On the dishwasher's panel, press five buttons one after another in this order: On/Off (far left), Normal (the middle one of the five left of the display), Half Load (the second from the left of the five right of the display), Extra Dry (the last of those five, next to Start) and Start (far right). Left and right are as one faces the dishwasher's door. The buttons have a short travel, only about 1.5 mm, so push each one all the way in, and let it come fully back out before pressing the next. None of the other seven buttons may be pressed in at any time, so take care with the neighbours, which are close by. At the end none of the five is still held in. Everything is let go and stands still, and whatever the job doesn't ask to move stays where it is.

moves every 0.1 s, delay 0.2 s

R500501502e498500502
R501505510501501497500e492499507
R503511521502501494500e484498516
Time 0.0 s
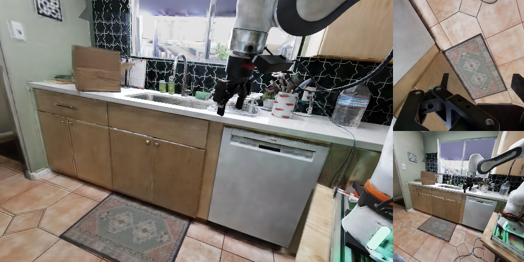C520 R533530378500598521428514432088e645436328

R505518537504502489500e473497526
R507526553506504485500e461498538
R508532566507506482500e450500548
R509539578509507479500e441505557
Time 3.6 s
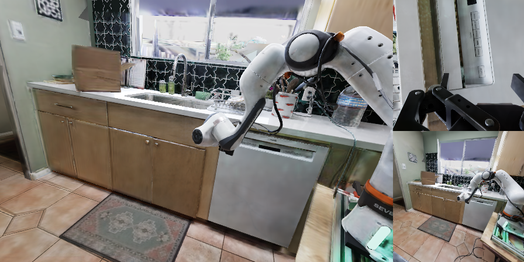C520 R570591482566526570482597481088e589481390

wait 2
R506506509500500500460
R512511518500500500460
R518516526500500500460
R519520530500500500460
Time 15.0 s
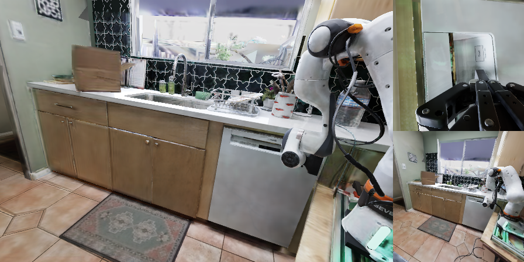C520 R669600468566525571485597480000e617465398

R507507506501501503500
R508508508501501503500
R509510511501501503500
R503499494501501503500
R497488476501501503500
R504486469501501503500
R510483465502501503500
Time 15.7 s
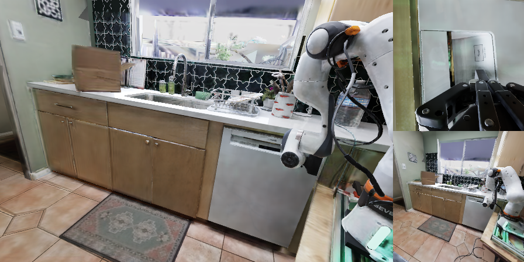C520 R669600468566525571485597479000e617465398

R522484471503501503500
R530486480503501502500
R526488487503501502500
R519494496503501502500
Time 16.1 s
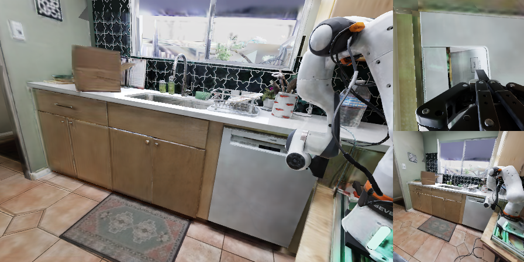C520 R672599461566527570484596478000e618464397

R511498504503501502500
R506499504503501502500
R506502508503501502500
R506505508503501502500
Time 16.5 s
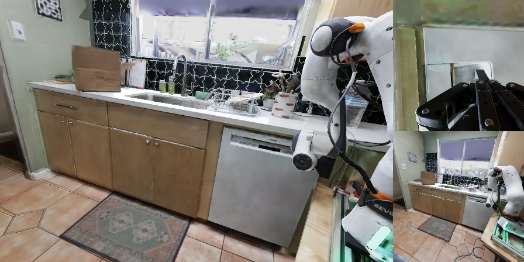C520 R678599461566526570485596478000e620463398

R507505507502501502500
R507506506502501503500
R507506506502501503500
R507506505502501503500
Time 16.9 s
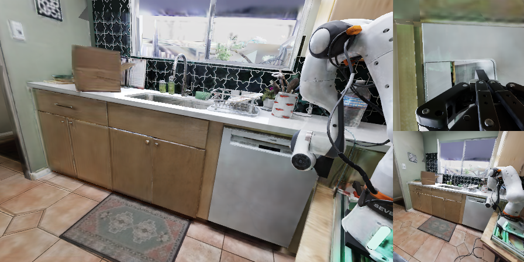C520 R678600464566525571485597479000e620465399

R507506505502502503500
R506507505501502503500
R507507506501502503500
R507507506501502503500
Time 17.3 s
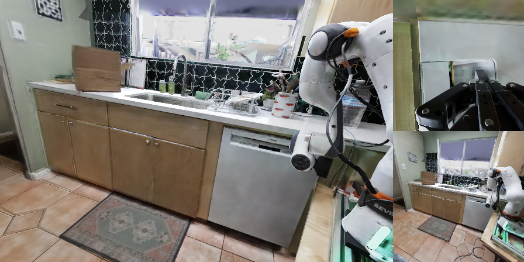C520 R679600465566525571485597480000e620466400

R507507506501502503500
R507507506501502503500
R507507506501502503500
R507507506501502503500
R507507506501502503500
R507507506501502503500
R507507506501502503500
R502498491501502503500
R497489476501502503500
R490481465501502503500
R484474458502502503500
R481468457503502503500
R485470466504502502500
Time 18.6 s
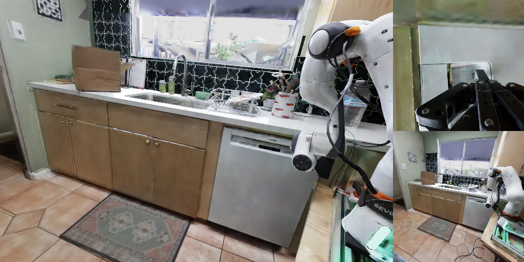C520 R677600460565527571485596478000e620464398

R480464462504502502500
R475458457504503501500
R480463464503502501500
R487469473
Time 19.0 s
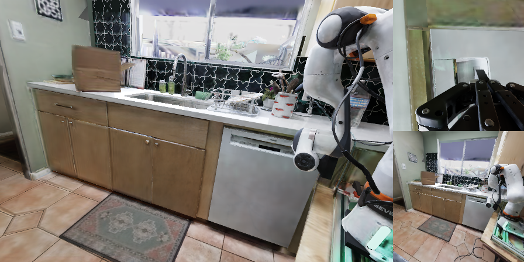C520 R671594452565527571483596479000e620457391

R497476483
R504482488502503499500
R505486490502503498500
R505488491502503498500
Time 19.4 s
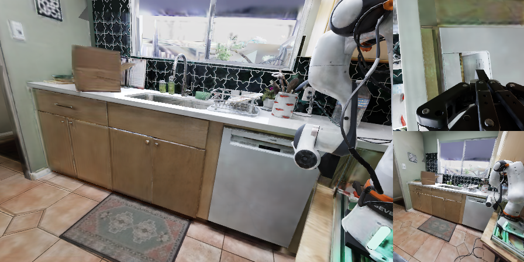C520 R667590448564528572481596479000e620452385

R503490492
R501493495
R501495497
R501498499
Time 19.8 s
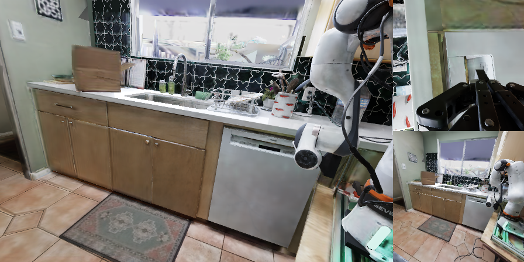C520 R668587446566526571483597481000e621451383

hold
hold
hold
R500502501
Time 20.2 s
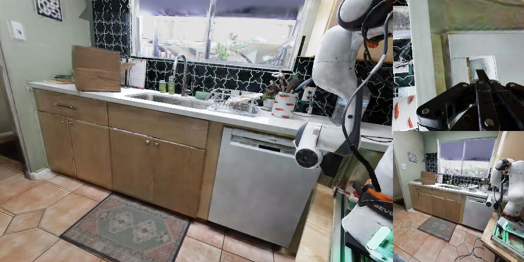C520 R668586445566526570482597481000e622450382

hold
hold
hold
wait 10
R499500500500500500540
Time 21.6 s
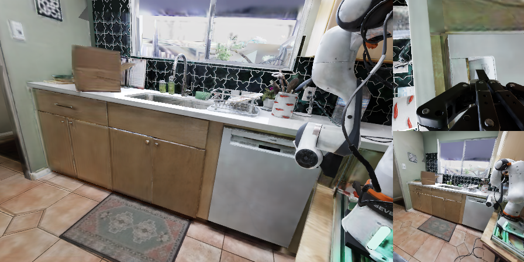C520 R668586445566526570483597481000e622450383

R499500500500500500540
R499500500500500500540
R499500500500500500540
R499500499500500500540
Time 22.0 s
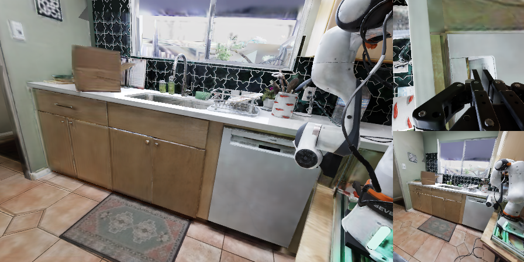C520 R668586445566526570483597481019e622450383

R499500499500500500540
R499500499500500500540
R499500499500500500540
R499500499500500500535
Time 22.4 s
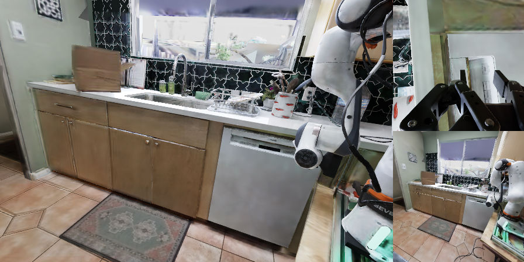C520 R668586445566526570483597481053e622450383

R499500499500500500527
R500500499500500500518
R500500499500500500510
hold
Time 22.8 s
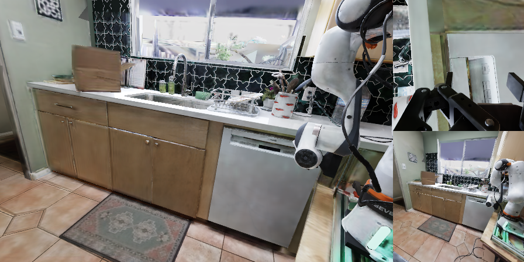C520 R668586445566526570483597481087e622450383

hold
hold
hold
hold
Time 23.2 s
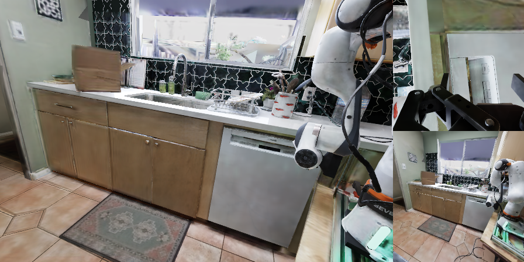C520 R668586445566526570483597481088e622450383

hold
hold
hold
hold
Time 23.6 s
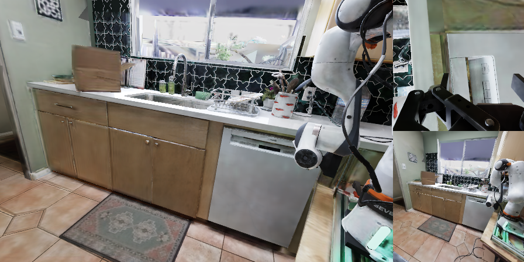C520 R668587445566526570483597481088e622450383

hold
hold
hold
hold
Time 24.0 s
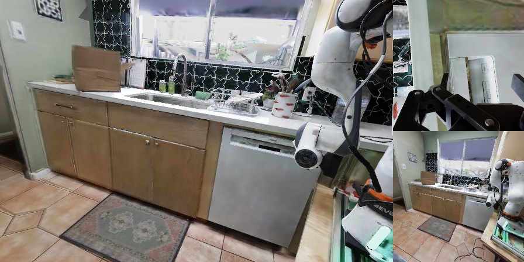C520 R668587445566526570483597481088e622450383

done
